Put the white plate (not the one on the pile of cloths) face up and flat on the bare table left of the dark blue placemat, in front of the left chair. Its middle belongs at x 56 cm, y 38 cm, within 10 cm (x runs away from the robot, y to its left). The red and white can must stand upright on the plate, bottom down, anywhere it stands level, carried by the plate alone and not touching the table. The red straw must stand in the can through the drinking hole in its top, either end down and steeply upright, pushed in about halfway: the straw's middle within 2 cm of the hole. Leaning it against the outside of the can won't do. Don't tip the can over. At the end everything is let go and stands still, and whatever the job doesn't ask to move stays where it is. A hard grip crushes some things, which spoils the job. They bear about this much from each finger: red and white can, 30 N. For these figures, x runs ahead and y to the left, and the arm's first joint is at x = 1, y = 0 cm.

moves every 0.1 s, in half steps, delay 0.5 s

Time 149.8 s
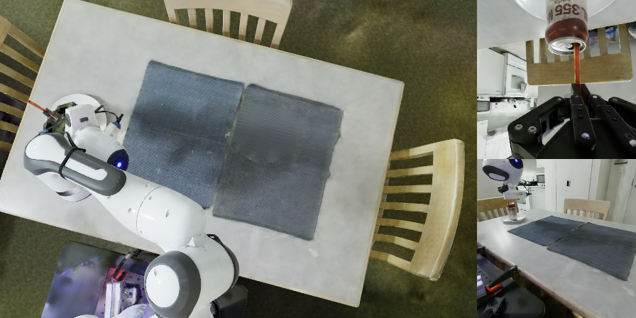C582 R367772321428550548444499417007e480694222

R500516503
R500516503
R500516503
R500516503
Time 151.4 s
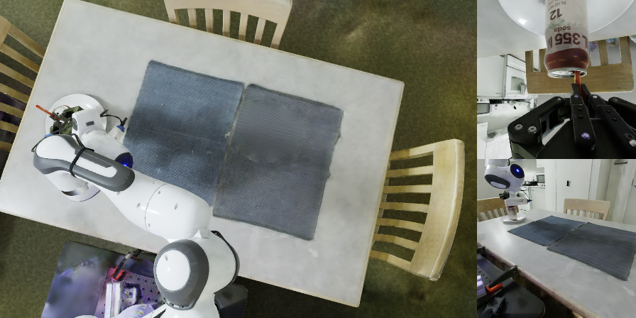C582 R367781321428550548444499417007e481703225

hold
hold
R500498500500500500533
R500498500500500500533
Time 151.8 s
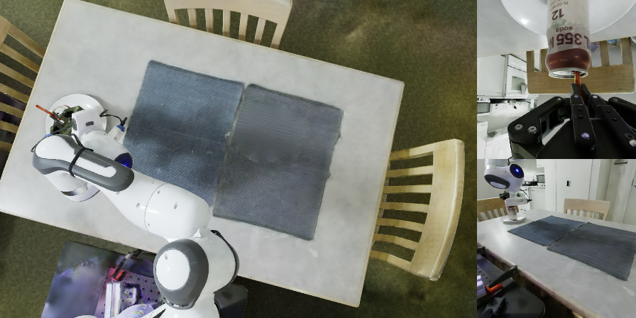C582 R367781321429550549444500417007e481703225

R500498500500500500533
R501500499500500500521
R501500499500500500509
hold
hold
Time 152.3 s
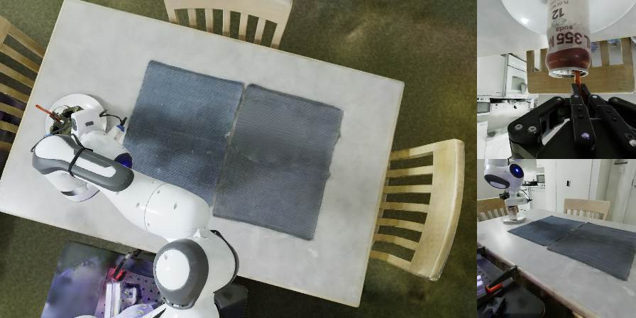C582 R367781321429550549444500417019e481703225

hold
hold
hold
hold
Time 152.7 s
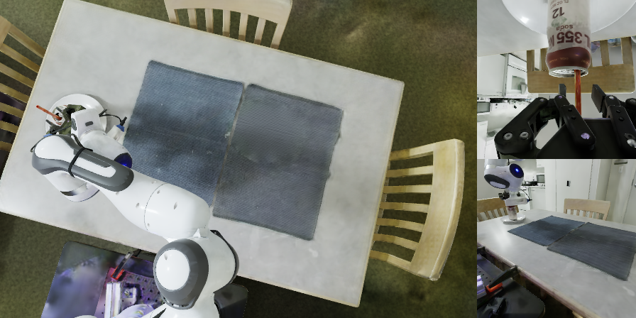C582 R367781321429550549444500417040e481703225

hold
R520492486499500501540
R540482472499500501540
R561464457499500501540
R575448440499498501535
R580422427499496499522
R580404418496494496511
R570408420494494491500
R558422423490494487500
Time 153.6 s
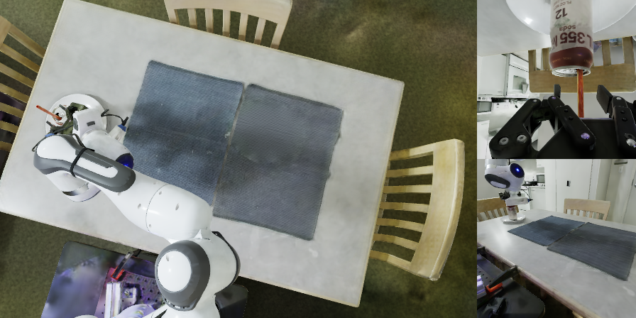C582 R371779322429549550442500418065e484702221

R534466435486496486500
R517502449485498484500
R504524462483498486500
R497530472486498489500
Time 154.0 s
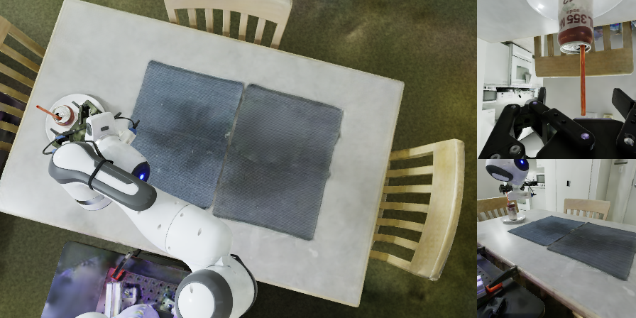C582 R382762317426542553442501418088e492696209

R500524477487500490500
R502522482487500493500
R503520486490500490500
R507516490493500490500
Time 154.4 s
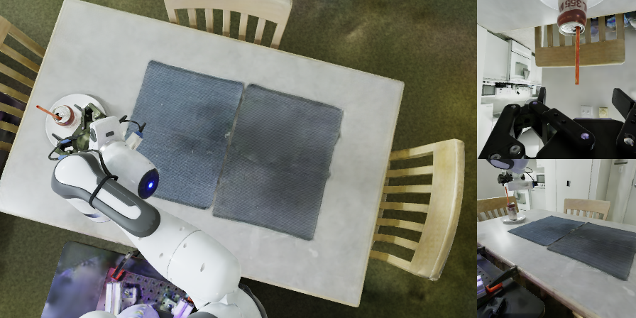C582 R386755312427544552443502418088e494687198

R510512496497500489500
R508508500499500490500
R507504501500500494500
hold
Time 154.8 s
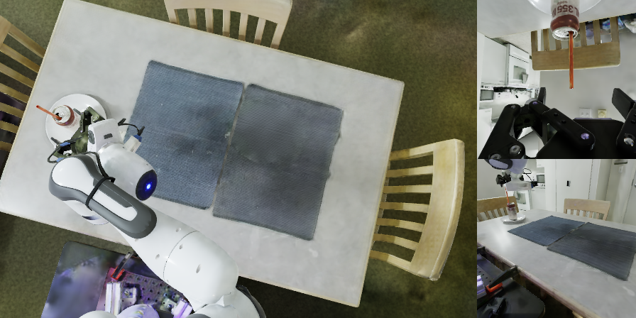C582 R385756310426546550444499417088e492685198

hold
R497496503
R497496503
R497496503
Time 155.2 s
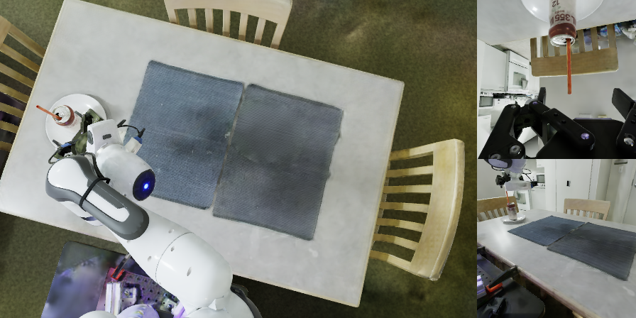C582 R386758308429551549444500417088e490680198

R497496503
R497496503
R497496503
R497496503
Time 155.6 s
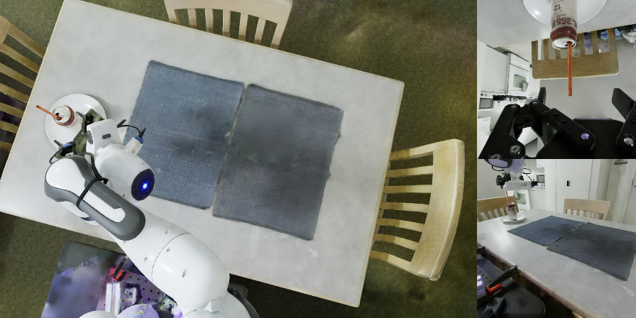C582 R386758308429551549444500417088e489679197

R497496503
R497496503
R497496503
R497496503
R499498504
hold
R501500504
R503500503
R504500504
R503502503
hold
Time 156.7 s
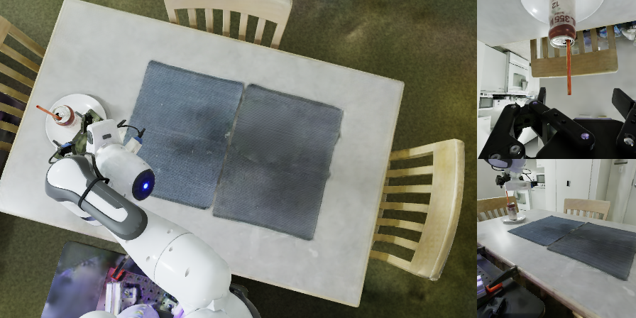C582 R386758308428550548444499417088e490680198

hold
hold
hold
hold
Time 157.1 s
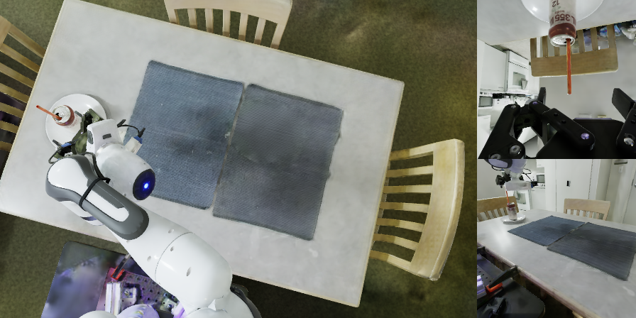C582 R386758309428550549444499417088e490680198

hold
hold
hold
hold
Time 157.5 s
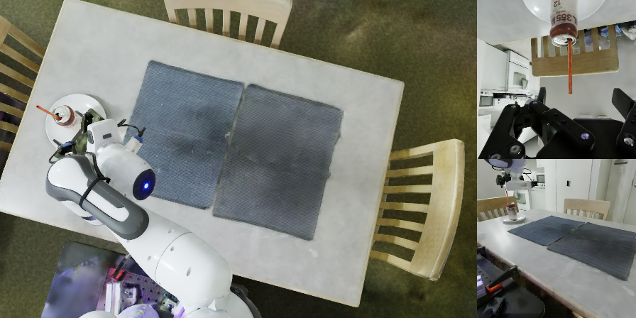C582 R386758309428550549444500417088e490680198

hold
hold
hold
hold
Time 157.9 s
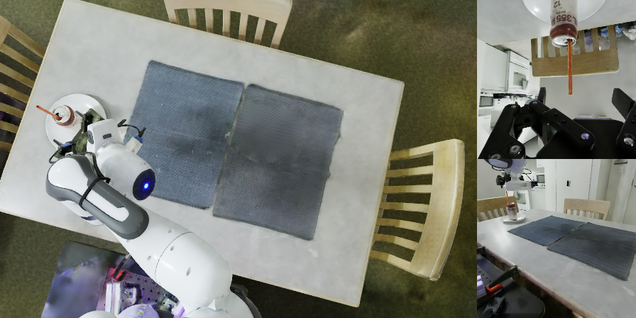C582 R386758309428550549444500417088e490680198

hold
hold
hold
hold
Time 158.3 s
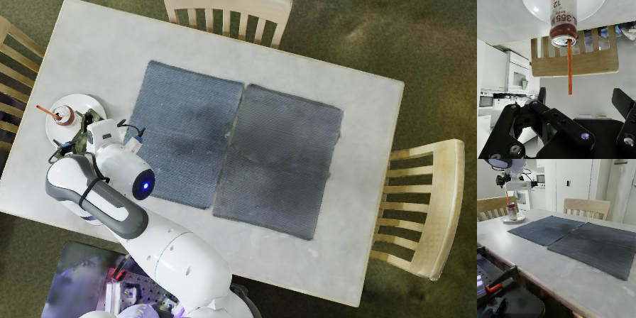C582 R386758309428550549444500417088e490680198

done
